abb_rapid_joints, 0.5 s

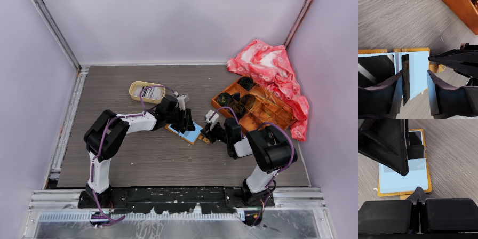R joints 16 97 19 51 -32 -15, 309 -128 22, 58 73 -38, 78 -62 1, 0. L joints -39 117 69 6 23 -27, 326 -69 33, 27 -73 -62, -48 -66 58, 42. Camera -158 -29 966, 49 1 -87, -1 -100 -2
T_ROB_R: MoveAbsJ [16.4,96.8,19.3,51.2,-32.1,-15.2], vmax, fine, tool0;
T_ROB_R: g_MoveTo 0.0;
T_ROB_L: MoveAbsJ [-39.5,117.3,68.6,5.7,23.2,-26.9], vmax, fine, tool0;
T_ROB_L: g_MoveTo 42.0;

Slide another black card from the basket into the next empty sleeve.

T_ROB_R: MoveAbsJ [16.5,96.3,20.0,48.4,-31.9,-15.1], vmax, fine, tool0;
T_ROB_L: MoveAbsJ [-39.0,115.9,69.0,1.7,22.4,-25.4], vmax, fine, tool0;
T_ROB_L: g_MoveTo 43.5;
